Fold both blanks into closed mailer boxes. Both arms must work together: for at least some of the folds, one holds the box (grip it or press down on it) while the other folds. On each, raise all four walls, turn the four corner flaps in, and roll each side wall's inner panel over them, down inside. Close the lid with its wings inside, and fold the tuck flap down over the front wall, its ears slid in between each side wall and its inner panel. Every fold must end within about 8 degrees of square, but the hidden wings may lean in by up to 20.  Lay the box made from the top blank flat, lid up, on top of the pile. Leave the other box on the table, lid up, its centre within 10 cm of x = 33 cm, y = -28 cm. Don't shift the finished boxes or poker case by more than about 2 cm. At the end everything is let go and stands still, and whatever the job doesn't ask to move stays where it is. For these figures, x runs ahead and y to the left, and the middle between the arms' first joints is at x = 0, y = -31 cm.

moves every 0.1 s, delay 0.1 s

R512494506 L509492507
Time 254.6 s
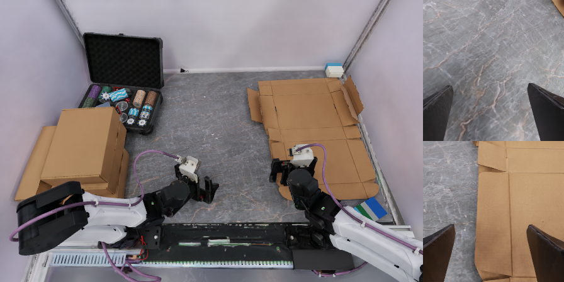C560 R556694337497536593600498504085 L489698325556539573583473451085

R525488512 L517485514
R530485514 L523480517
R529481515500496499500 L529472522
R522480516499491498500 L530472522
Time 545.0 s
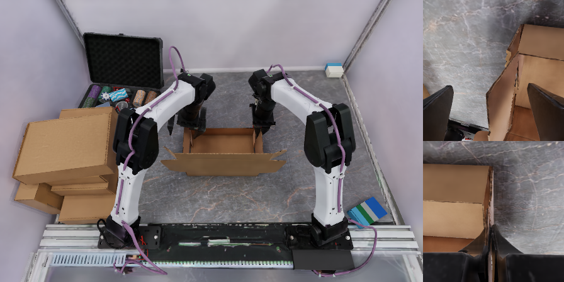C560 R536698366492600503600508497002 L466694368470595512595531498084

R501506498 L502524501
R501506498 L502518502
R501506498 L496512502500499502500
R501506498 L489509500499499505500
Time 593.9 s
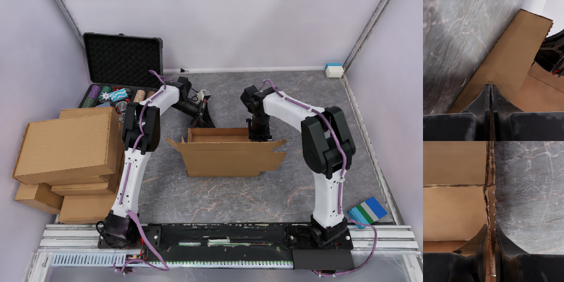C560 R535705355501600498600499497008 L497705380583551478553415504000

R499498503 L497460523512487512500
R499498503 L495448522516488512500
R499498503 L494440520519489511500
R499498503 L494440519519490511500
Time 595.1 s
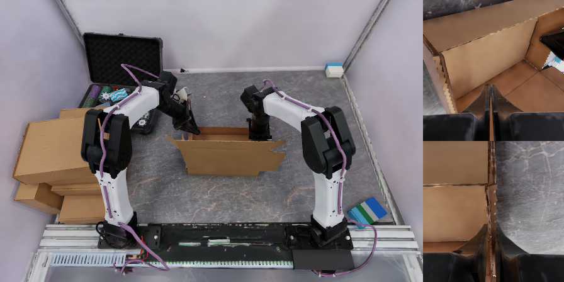C560 R535705355502600499600498496008 L480690366562579503578438506000

R498498502501498502493 L477474494521492498500
R498498502501498502493 L478474493521492497500
R498498502501498502493 L478476492521492497500
R498498502501497502493 L480480490520494496500
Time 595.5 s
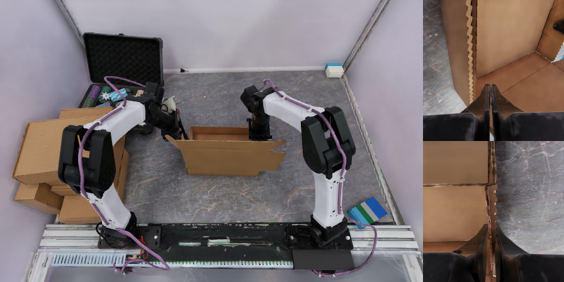C560 R535705355502600499600498495008 L472689356560580510579440508000

R498498502501497502493 L482484488519495496500
R498498502501497502493 L485487488518497495500
R498498502501497502493 L490487496517498496500
R498498502501497502493 L497485499516500496500
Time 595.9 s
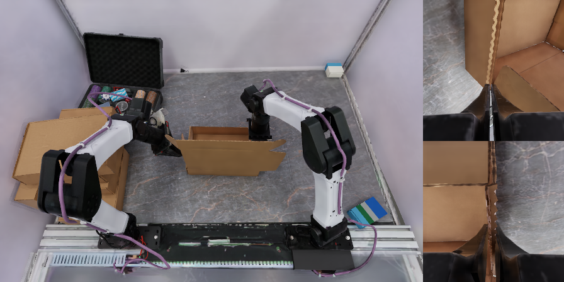C560 R535705355502600499600498495008 L464691343559579517579439510000

R498498502501497502493 L503482501516500496500
R498498502501498502493 L505482500515500496500
R498498502 L506482504515500496500
R498498502 L511481511514500496500
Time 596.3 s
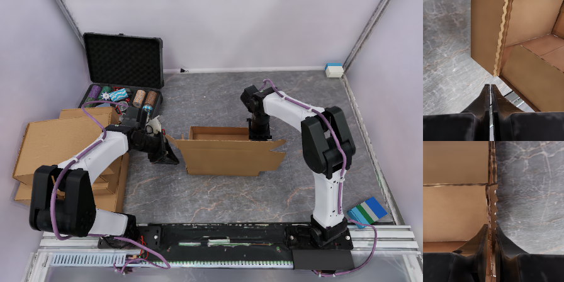C560 R535705355502600499600498495008 L463691339559579518579439509000

R498498502 L515483515513500496500
R498498502 L517484516512500496500
R498498502 L515484517512499496500
R498498502 L514484518512497496500
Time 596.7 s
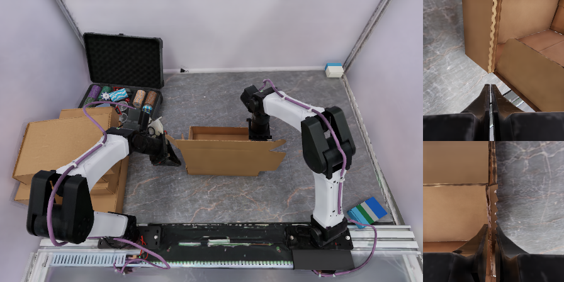C560 R535705355502600499600498495008 L465690337560578518578438506000

R498498502 L514484518512497497500
R498498502 L516484518512497497500
R498498502 L514483519512497496500
R498498502 L511482520512497496500
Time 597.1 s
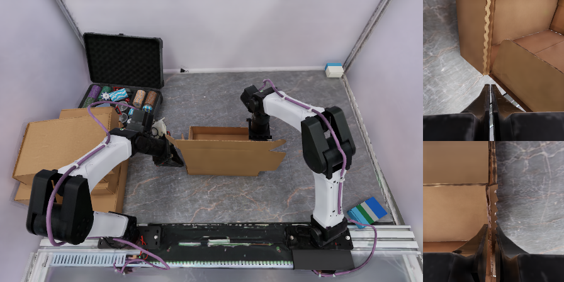C560 R535705355502600499600498496008 L468691337560578518579439506000

R498498502 L508483520512497496500
R498498502 L507483519512498496500
R498498502 L507483519512498496500
R498498502 L507483519512498496500
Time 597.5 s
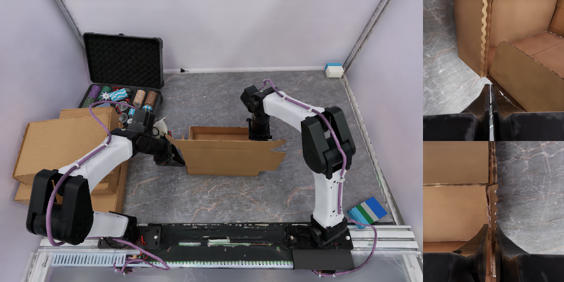C560 R535705355502600499600498496008 L468690337560578519579438506000

R498498502 L507484518511498496500
R498498502 L506486515510499497500
R498498502 L504491511507499498500
R498498502 L502495508504500499500
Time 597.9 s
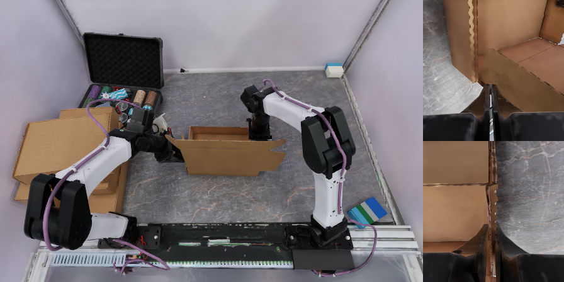C560 R535705355502600499600498496008 L470687340561575525577436503000

R498498502 L501498504
R498498502
R498498502
R498498502
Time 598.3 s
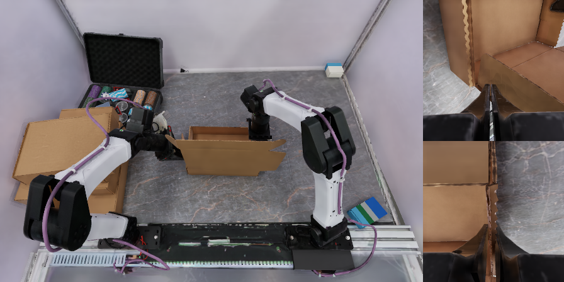C560 R535705355502600499600498496008 L470686342562574528576435501000

R498498502
R498498502 L502500500
R498498502 L504500500
R498498502 L505500500
R498498502 L506500501
R498498502 L504500502
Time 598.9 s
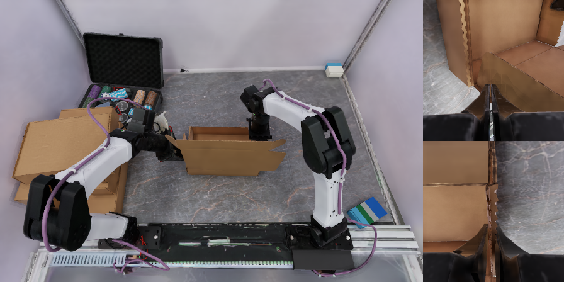C560 R535705355502600499600498496008 L471686341562574527577436500000

R498498502 L503500502
R498498502501498502526 L492500508500501500500
R498498502501498502526 L483500514500502500500
R499483499500498502524 L482499524
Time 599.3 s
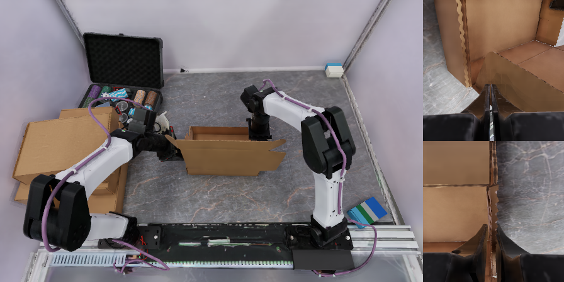C560 R534705357501600501600499496020 L471686342562574527577436500000

R504468488496499500500 L484498530499503500500
R506460484495500499500 L492499524498505499500
R511454483497501502500 L503496525498505499500
R516453482498502505500 L511493527497505499500
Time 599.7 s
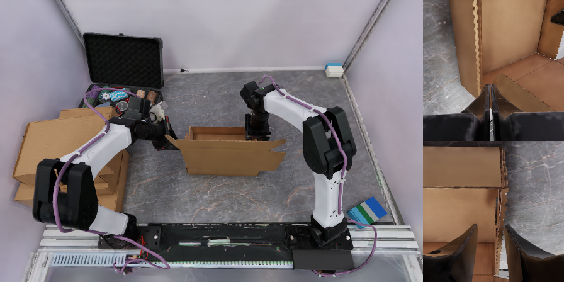C560 R533700359499600506600501497033 L467686353561574528577437500000

R521454480498503508500 L517490533497504500500
R518466479496502506500 L514493525497503500500
R525477473496501509484 L517498518495504500500
R532484467496500513484 L517503514492504500500
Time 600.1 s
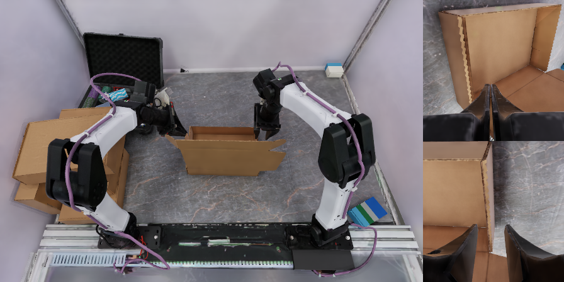C560 R538688361492599513599509493031 L471682363562574528577437497000

R531489467496499513487 L516503513492503500500
R532486470502500518482 L519504517492504500500
R526487472506499522482 L521504518491504500500
R514494472503497518490 L517502514492503500500
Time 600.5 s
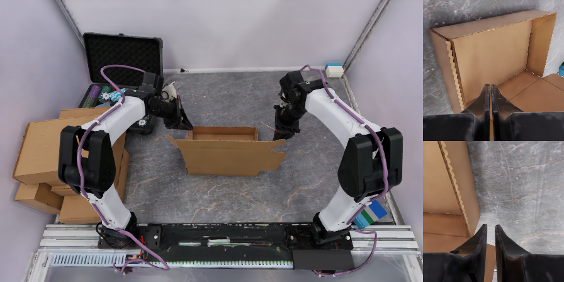C560 R550685354482597515597520489005 L476682370562575524577437496000

R508497473504497520500 L520506514491503499500
R499500477507497522500 L521510511488504498500
R498505466507497526500 L527509519488505497500
R500501464508499528500 L531511522487506496500
